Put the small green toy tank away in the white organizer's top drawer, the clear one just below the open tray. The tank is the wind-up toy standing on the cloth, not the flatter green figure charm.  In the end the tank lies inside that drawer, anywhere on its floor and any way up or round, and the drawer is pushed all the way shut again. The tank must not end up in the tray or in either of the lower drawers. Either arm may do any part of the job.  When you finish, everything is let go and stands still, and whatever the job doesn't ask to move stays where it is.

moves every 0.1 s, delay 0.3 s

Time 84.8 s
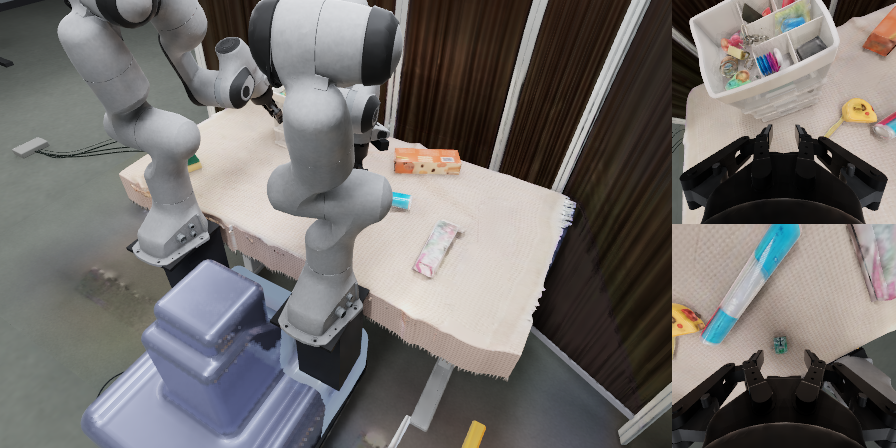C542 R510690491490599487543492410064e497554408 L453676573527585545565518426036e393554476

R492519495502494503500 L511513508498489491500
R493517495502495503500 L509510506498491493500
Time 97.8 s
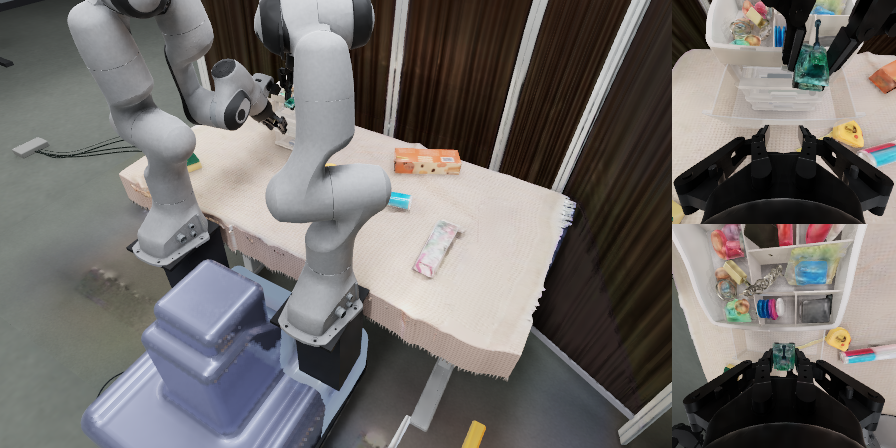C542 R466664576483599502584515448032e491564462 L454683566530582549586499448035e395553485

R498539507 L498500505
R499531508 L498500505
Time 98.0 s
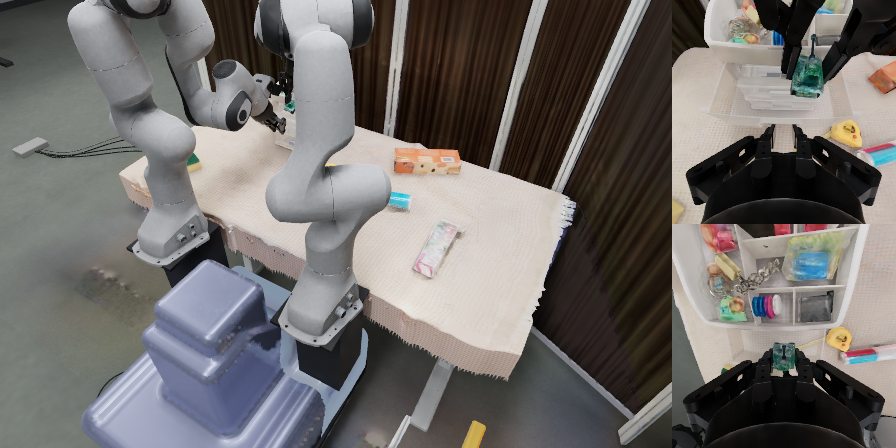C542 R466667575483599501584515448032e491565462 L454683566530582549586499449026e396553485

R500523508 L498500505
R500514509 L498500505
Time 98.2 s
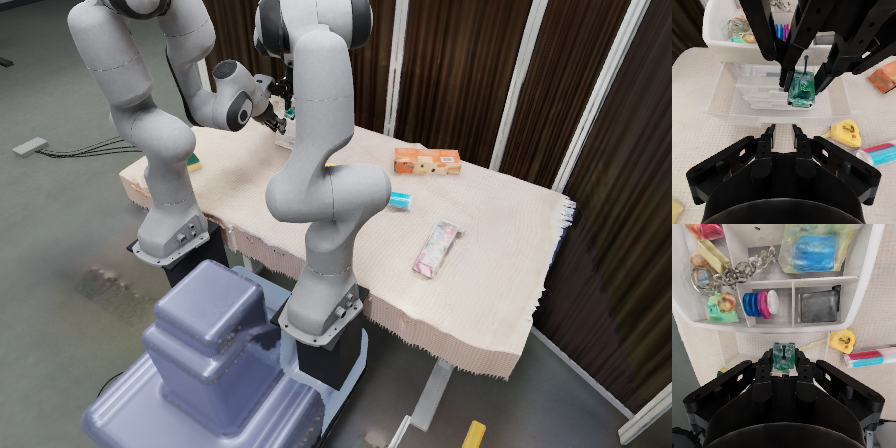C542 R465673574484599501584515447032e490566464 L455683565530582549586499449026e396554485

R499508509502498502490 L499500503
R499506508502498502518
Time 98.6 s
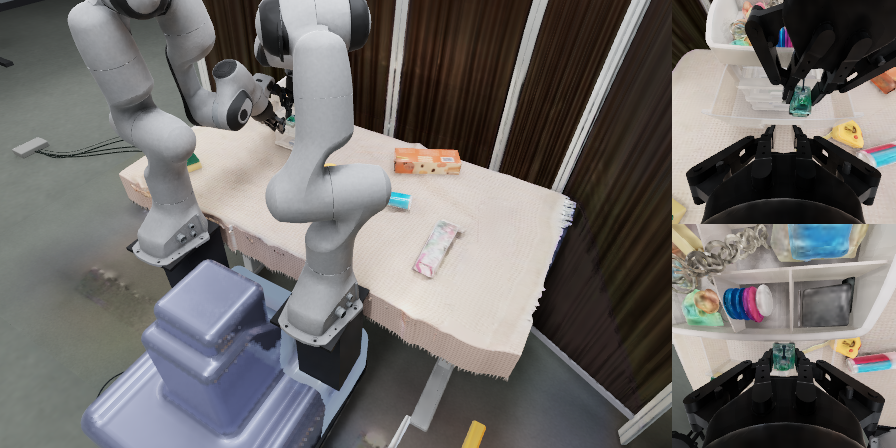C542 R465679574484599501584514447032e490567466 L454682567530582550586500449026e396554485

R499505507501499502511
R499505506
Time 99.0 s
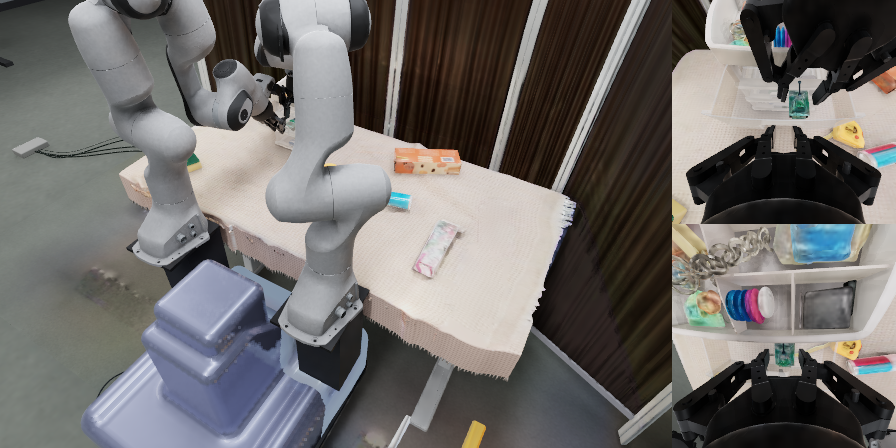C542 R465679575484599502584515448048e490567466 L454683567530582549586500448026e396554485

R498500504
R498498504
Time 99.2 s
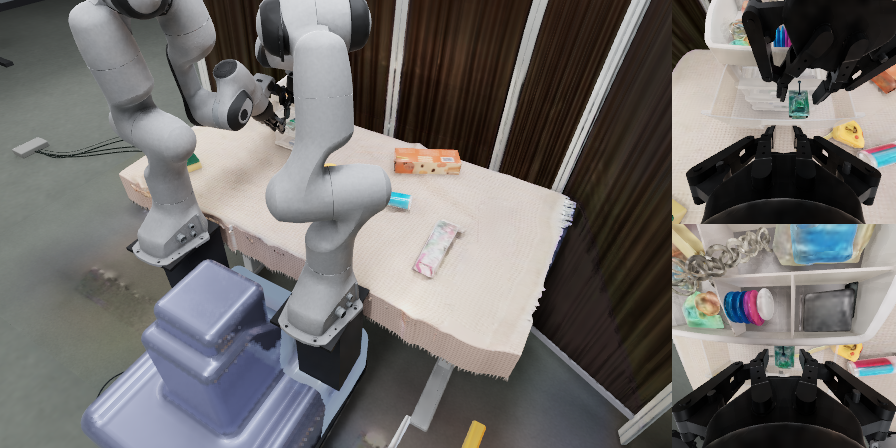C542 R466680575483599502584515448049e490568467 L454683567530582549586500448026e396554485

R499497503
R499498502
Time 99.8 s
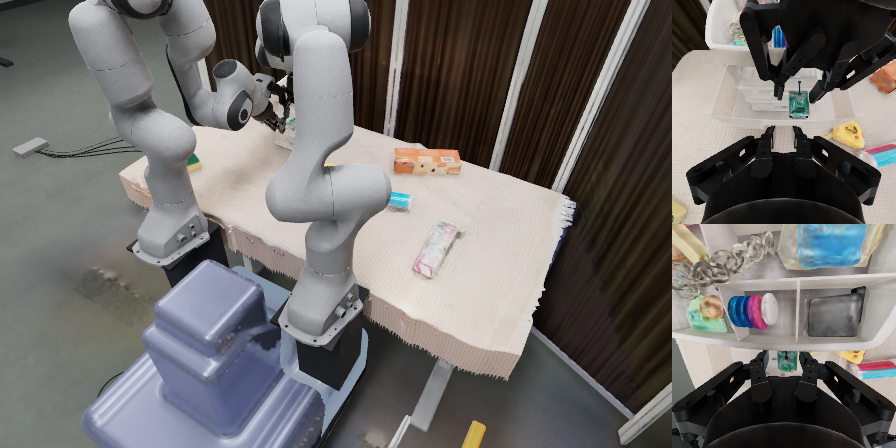C542 R465680577482598503584517449049e490568468 L454682567530582550586500448026e396554485

R502468498
R505459499 L503500505
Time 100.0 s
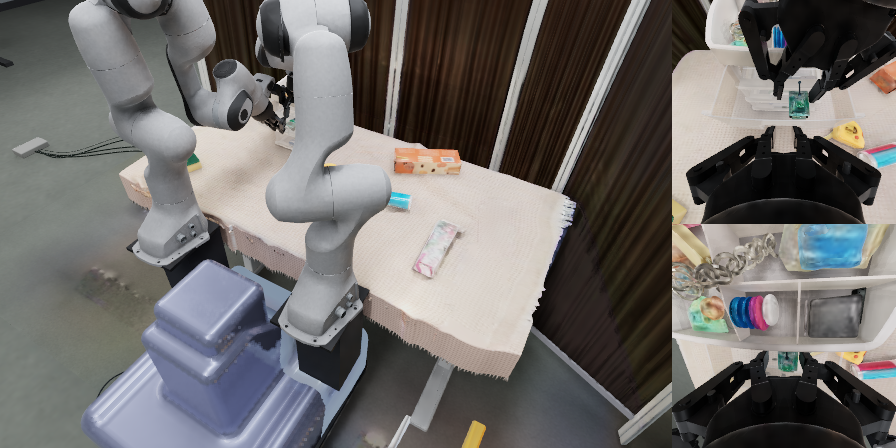C542 R465679577482598503584517449049e490568468 L454682567530582550586500448026e396554485

R507453500 L506500510
R511451505 L512501520
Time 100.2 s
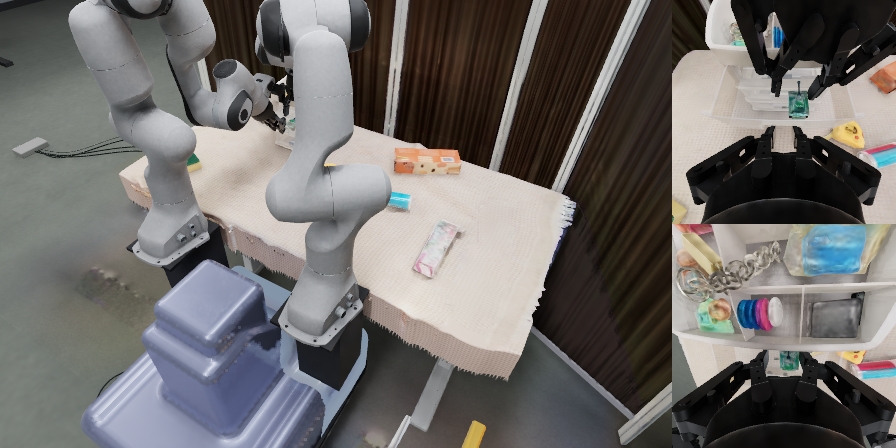C542 R465676578482598503584517449049e490568467 L454682567530582550586500448026e396554485

R515452509 L518502529
R514466506 L516502526
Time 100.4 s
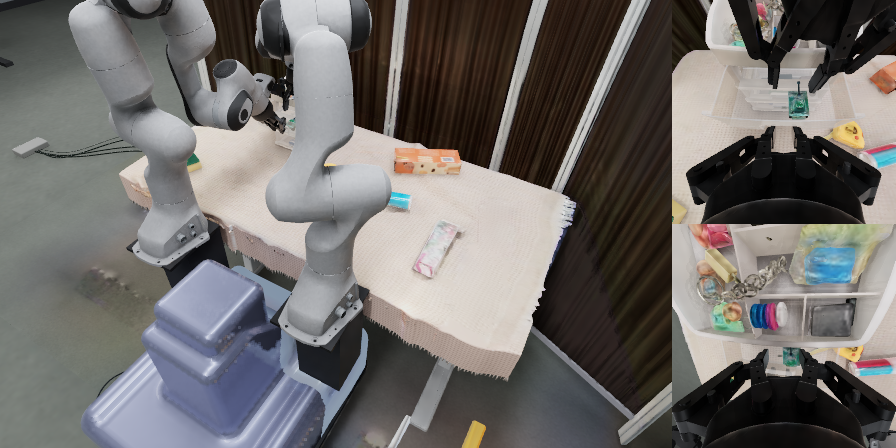C542 R465671580481598503584518449049e491567466 L454682567530581550586500449026e396554486

R517471511499501497500 L518502530
R520473516499500497500 L519502532
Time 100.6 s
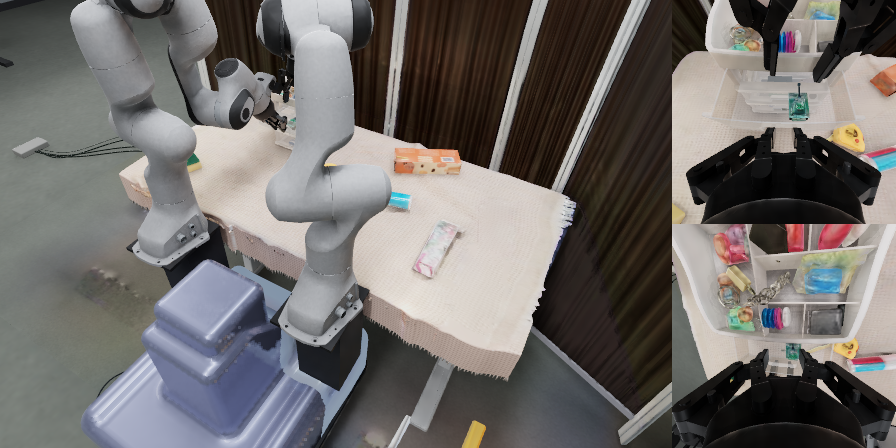C542 R465665581480598503584519449049e491567466 L455682569530581550586500449026e397554487

R518479514499500496500 L516502526
R520481519498500496500 L517502528
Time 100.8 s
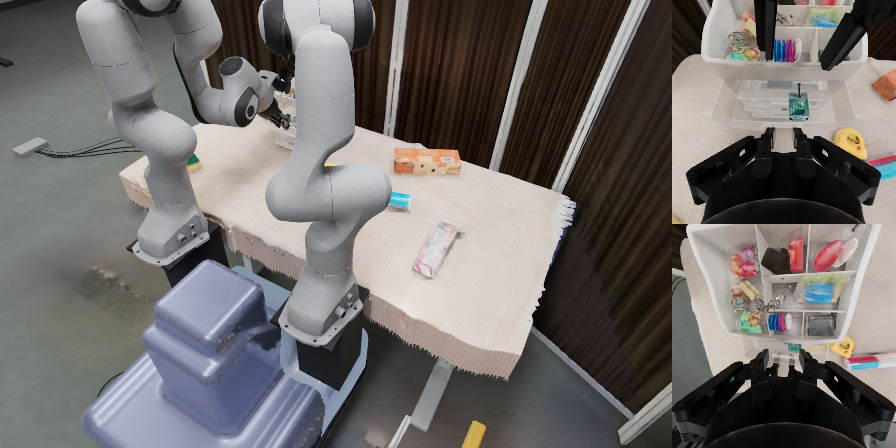C542 R467658583479598504584519449049e492567466 L458682574530581550586500449026e400554491

R520483521498499496500 L519502530
R517489517498499496500 L518502528
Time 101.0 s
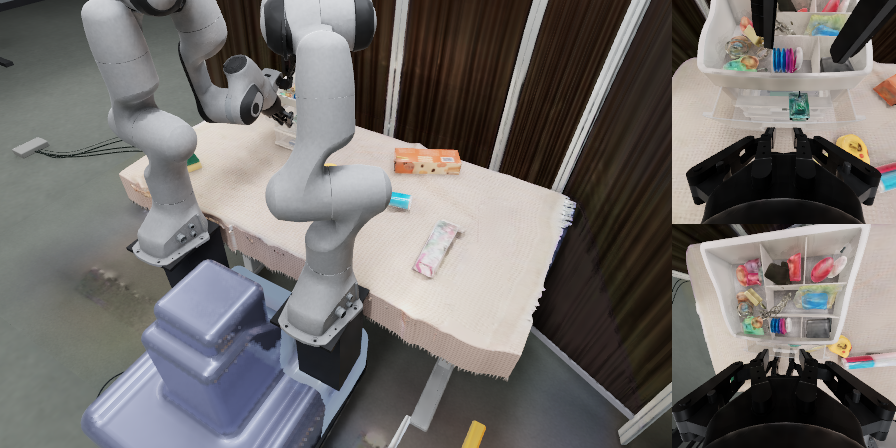C542 R469654586479598504583520449049e493567466 L461682578530581551586500449026e402555494

R513495511499499496500 L517502526
R509499505499500496500 L513502519
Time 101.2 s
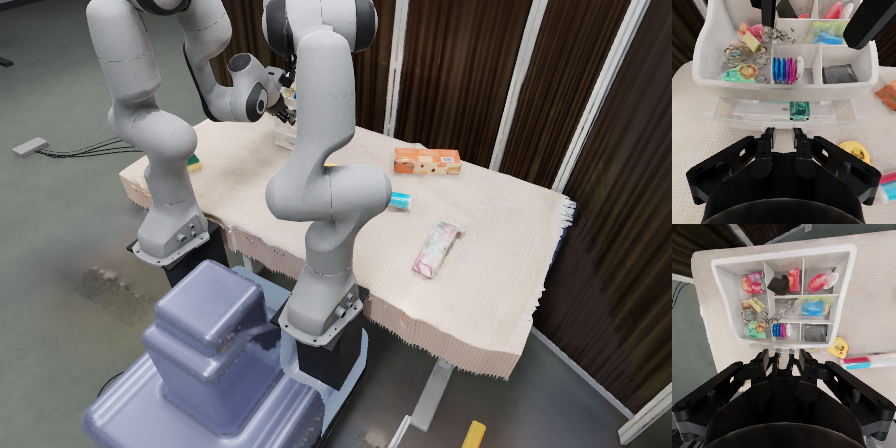C542 R471651588479598504583520449049e493568468 L463682581530581551586500449026e404556496

R506501500498500496500 L509502513
R506500498498499496500 L505502507
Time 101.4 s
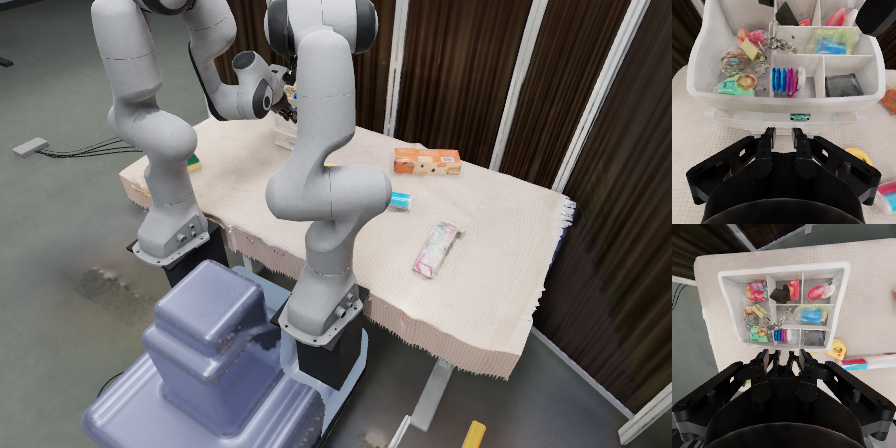C542 R473650591479598504583520449049e494569470 L465682585530581551586500449026e405557499

R506499498498499496500 L504502505
R505499499499500497500 L503501504
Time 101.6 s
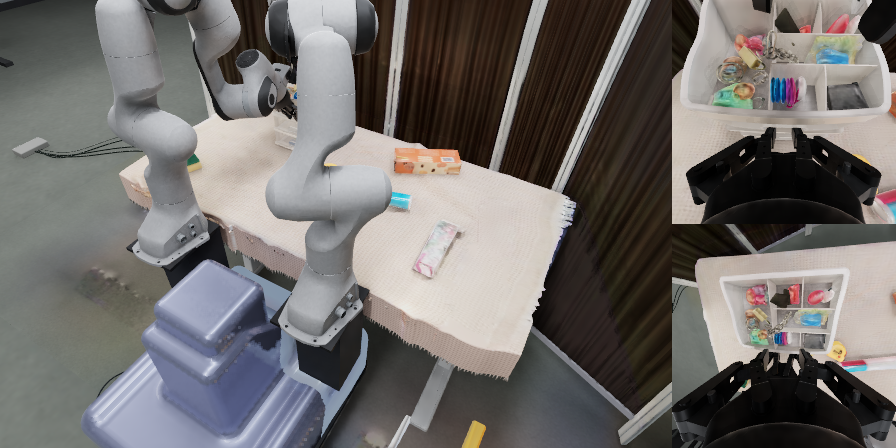C542 R473650592479598504583520449049e494570470 L466682587530581551586500449026e406557500

R503499499 L503501504
R501500499500501499536 L498501495
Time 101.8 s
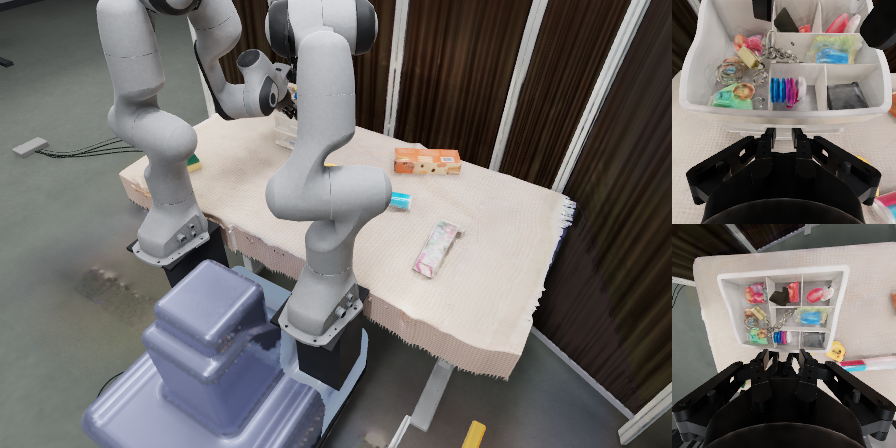C542 R474650591480598503584518449049e494570471 L466682587530581551586500449026e406557501

R500500499500501499536 L494501488
R499500499500501499533 L492501486
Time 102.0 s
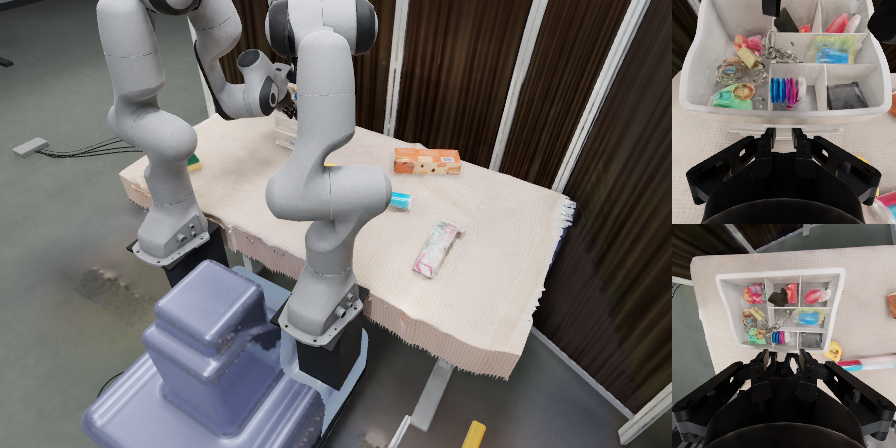C542 R475650591482598503585517449049e494570471 L466682587530581551586501449026e406557501

R499500499500501500524 L490501481
R499500499500501500515 L489498480
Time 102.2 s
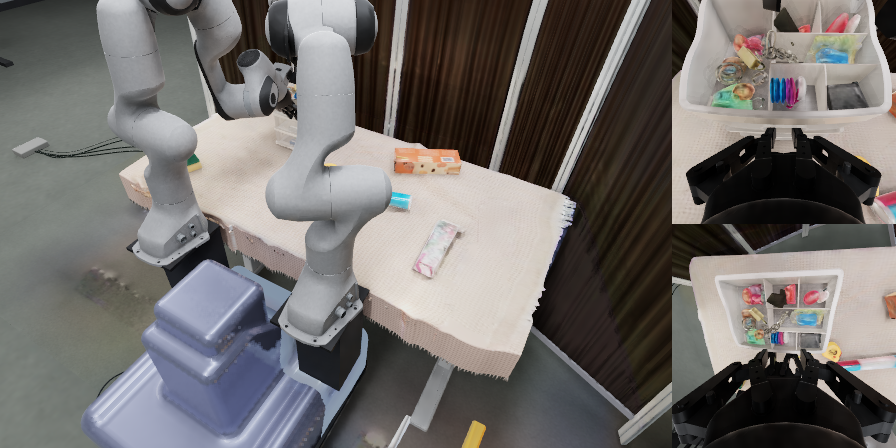C542 R475650591482598503585517450061e493570471 L466683587530581551586501449026e406557501

R500500499500501500507 L489495480
L489493481
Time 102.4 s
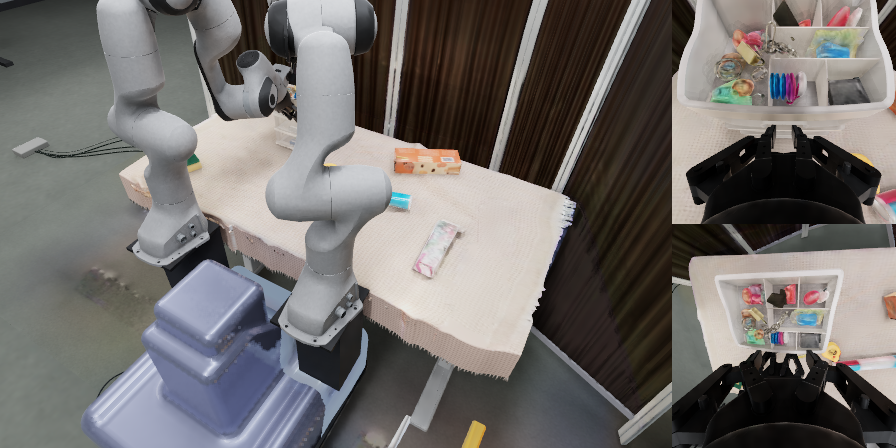C542 R475650591483598502585516450078e493570471 L465684586529582550586501449026e406557500

L490492482
L490492483
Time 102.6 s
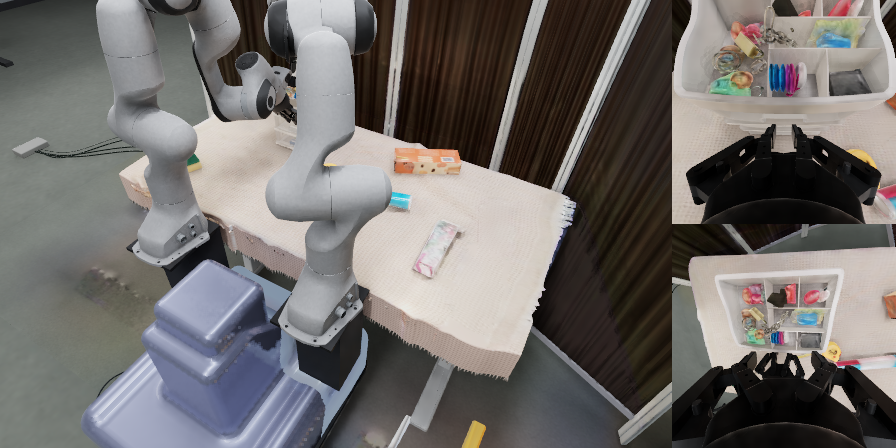C542 R474650591483598502585516449085e493570471 L464685584529582550586501449026e406557500

L492493486
L493493486500500499540
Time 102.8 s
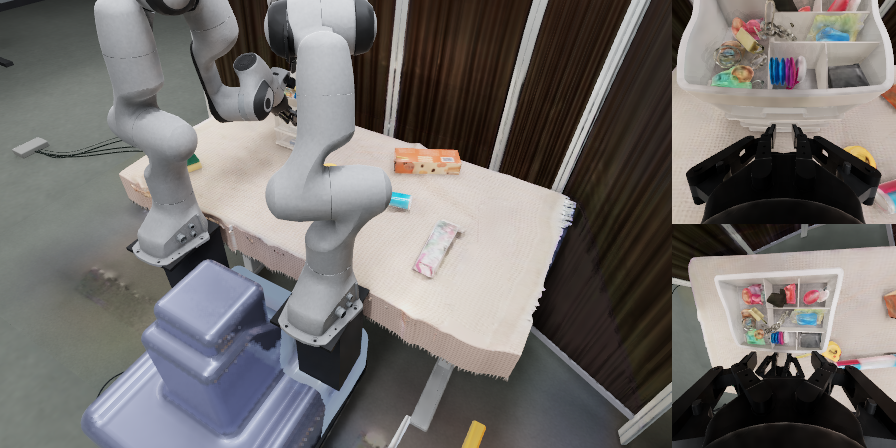C542 R475650591483598502584516449085e493570471 L463684582529582550586501449026e405557499

L493494486500500499540
L494494487500500499540
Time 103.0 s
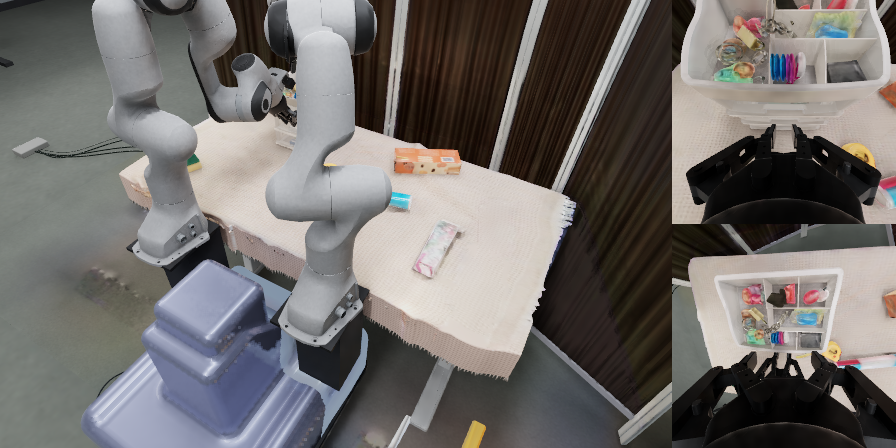C542 R475650591483598502584516449085e493570471 L463684581529582550586501448026e405556498

L495494489500500499540
L496494491500500499538
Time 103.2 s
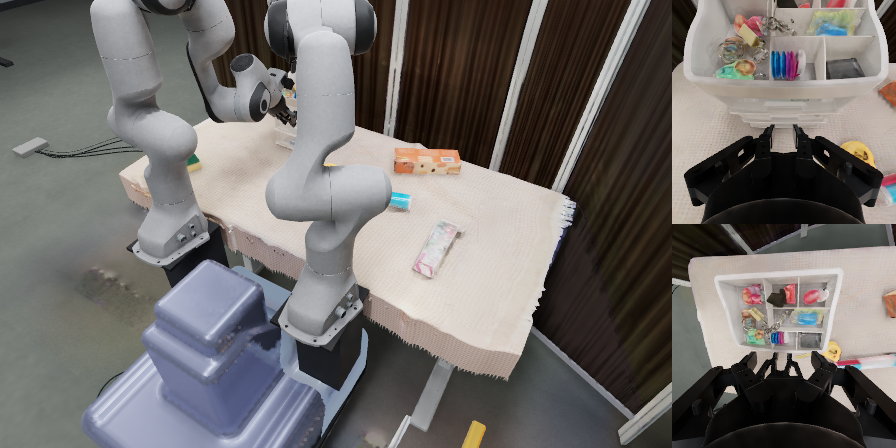C542 R475650591483598502584516449085e493570471 L462684580529582550586501449038e404556497

L497494492500500498529
L498494493500500498520
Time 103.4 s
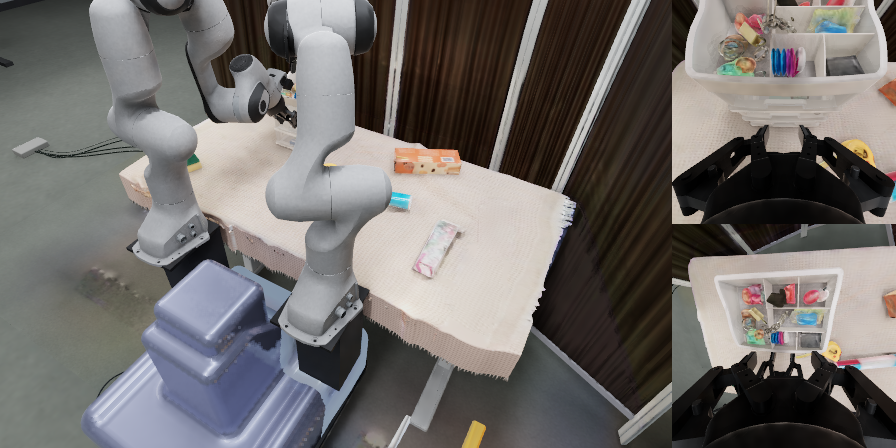C542 R475650591483598502584516449085e493570471 L461684580529582549586501449051e404556496

L497494493500500499512
L495495495
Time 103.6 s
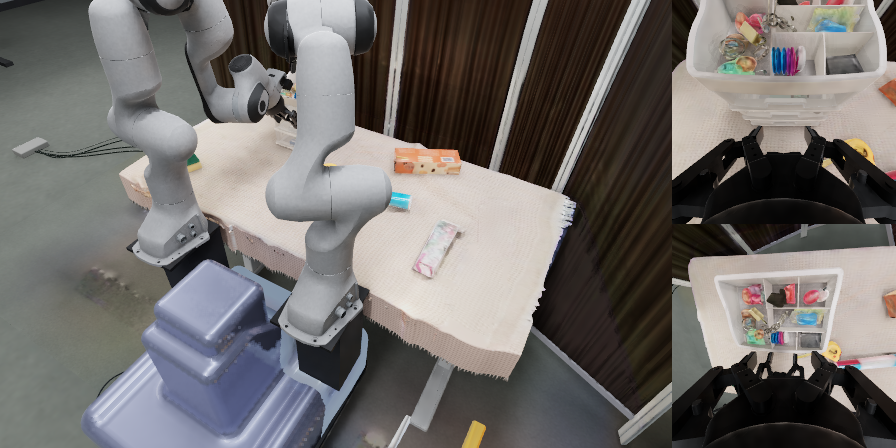C542 R475650591483598502584516449085e493570471 L461684579529582550586501448073e403556496

L496496496
L498498497
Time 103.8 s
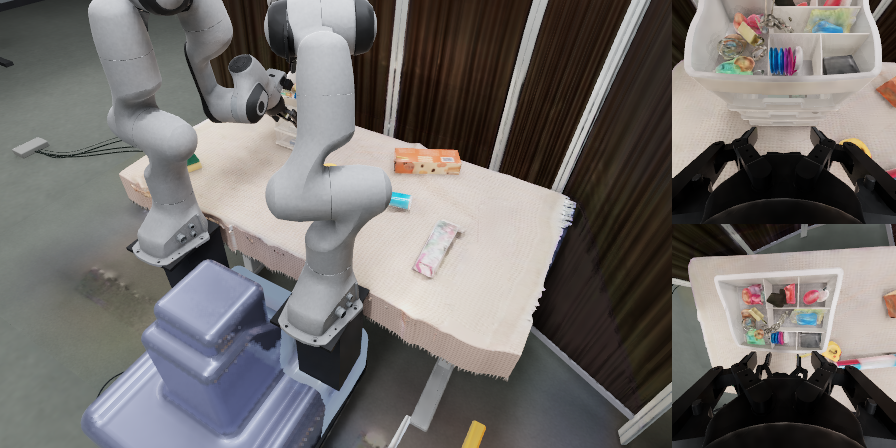C542 R475650591483598502584516449085e493570471 L461684578530582549586500448085e403556495

hold
hold
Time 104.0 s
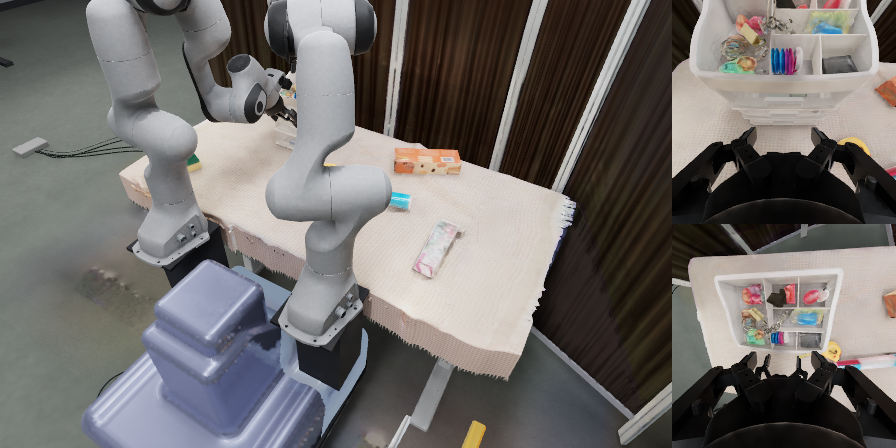C542 R475650591483598502584516449085e493570471 L460683578530581550586500449085e402555494

L502502500
L503502500
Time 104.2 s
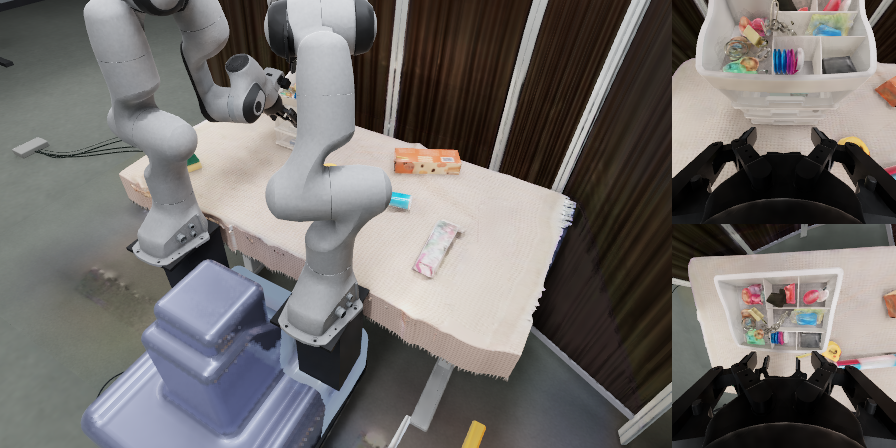C542 R475650591483598502584516449085e493570471 L460682577530581550586501449085e402555493

L503501500
L503501501
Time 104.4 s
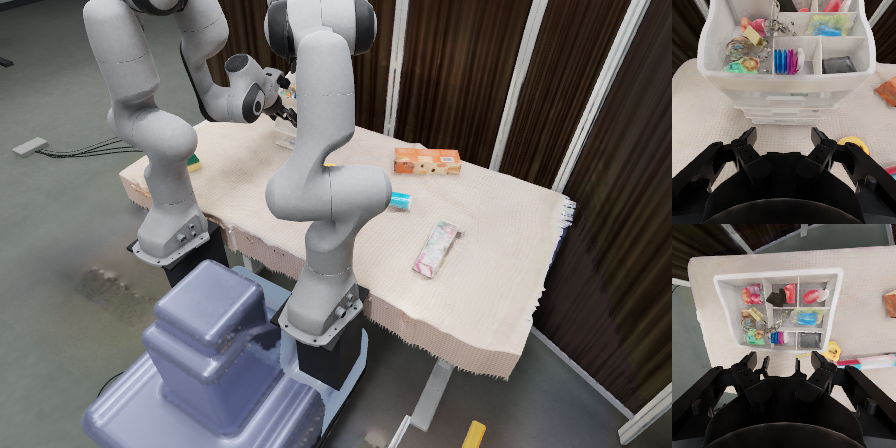C542 R475650591483598502584516449085e493570471 L460682577530581550586501449085e401555493

L503500501
L503500502
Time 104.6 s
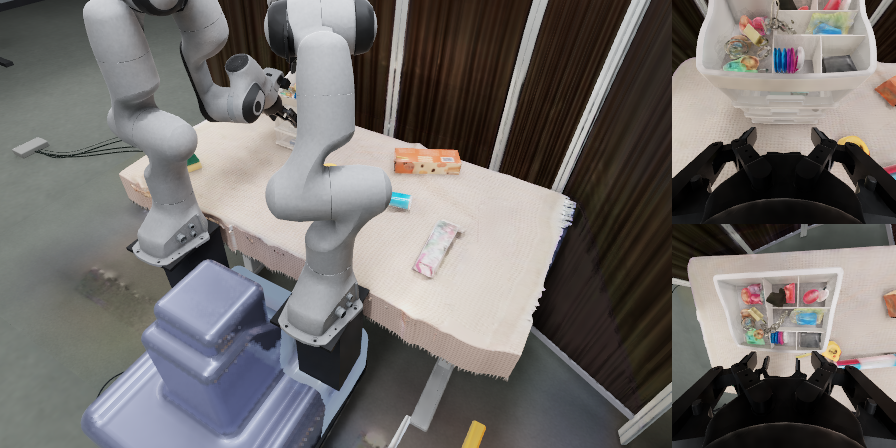C542 R475650591483598502584516449085e493570471 L460683577529582550586500449085e401555493

L503500502
L503500501
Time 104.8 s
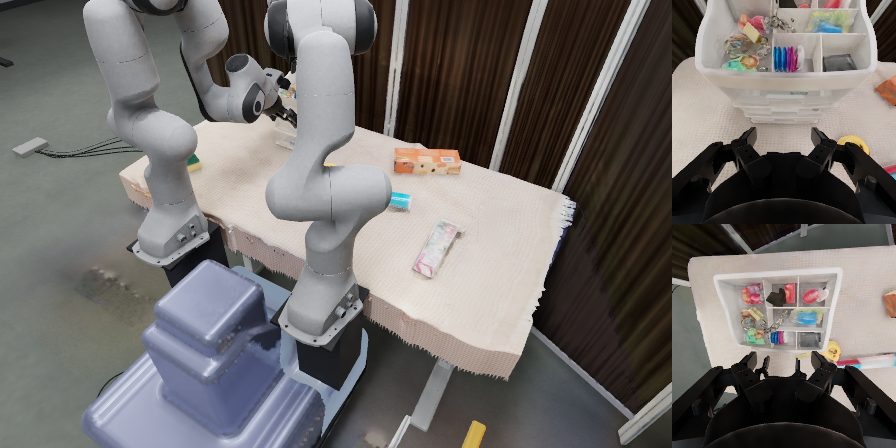C542 R475650591483598502584516449085e493570471 L460683577529582550586500449085e401555493

L502500501
hold
hold
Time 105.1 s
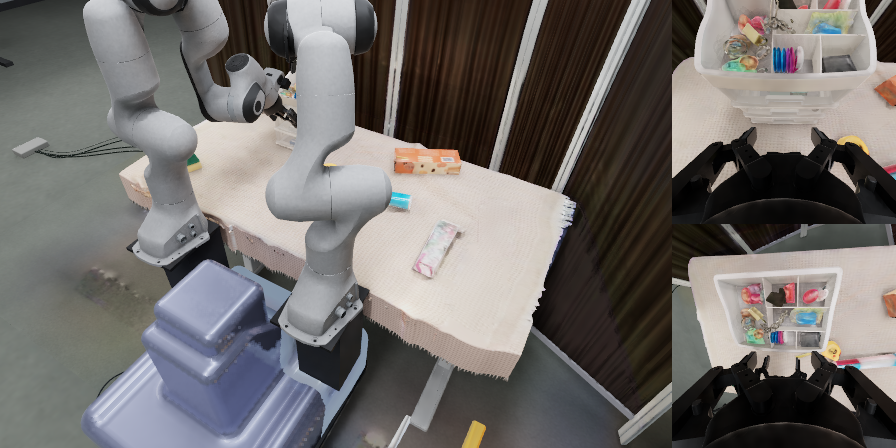C542 R475650591483598502584516449085e493570470 L460682577530582550586500449085e401555493

hold
hold
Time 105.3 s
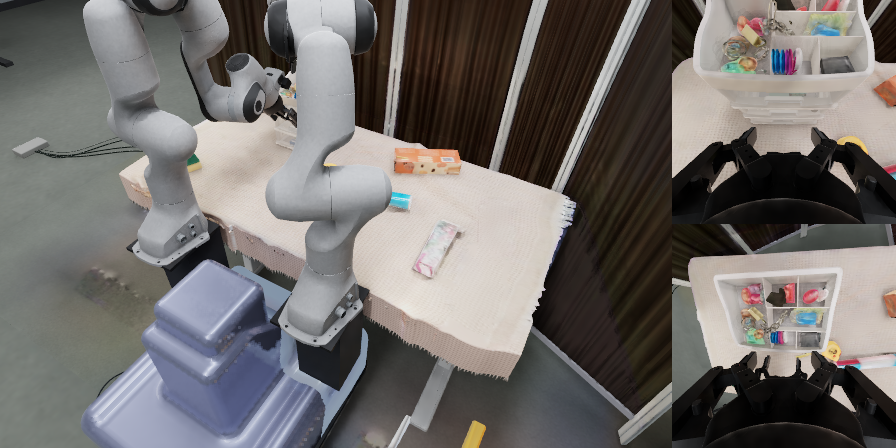C542 R475650591483598503584516449085e493570470 L461682577530582550586500448085e401555493

hold
hold
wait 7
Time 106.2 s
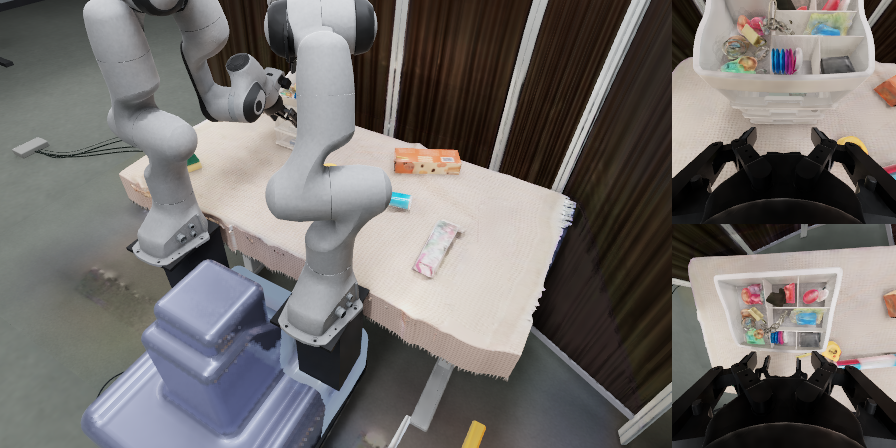C542 R475650591483598503584516449085e493570470 L461683577530582549586500449085e402555493

hold
hold
hold
